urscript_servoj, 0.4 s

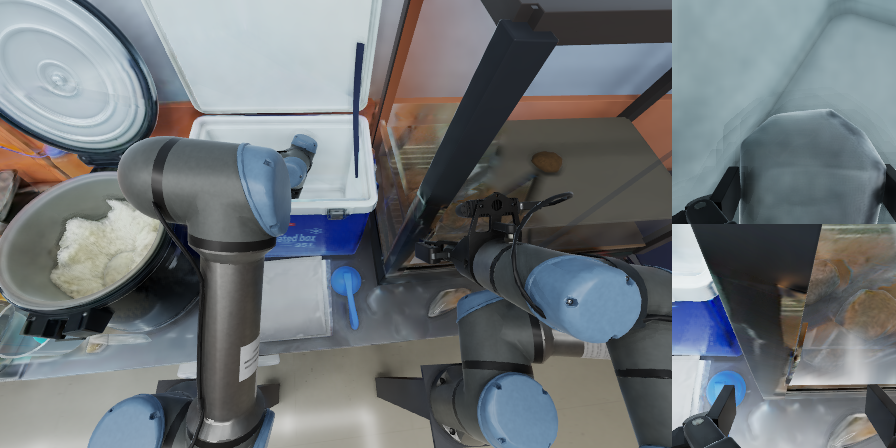R joints -8 -23 -140 -100 56 77, 294 -240 430, 57 2 -82, 3 -100 0, 86. L joints -100 -141 -86 -73 107 -135, 544 155 65, -41 37 -83, 83 54 -17, 87. Camera 71 -1 942, 47 -5 -88, -5 -100 3
servoj([-0.1443, -0.3957, -2.4423, -1.7492, 0.9727, 1.3407]) # right
rq_move(4) # right
servoj([-1.7403, -2.4595, -1.4984, -1.2702, 1.8745, -2.3648]) # left
rq_move(1) # left

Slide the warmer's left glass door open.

servoj([-0.2201, -0.4262, -2.4877, -1.6201, 0.9832, 1.2506]) # right
rq_move(174) # right
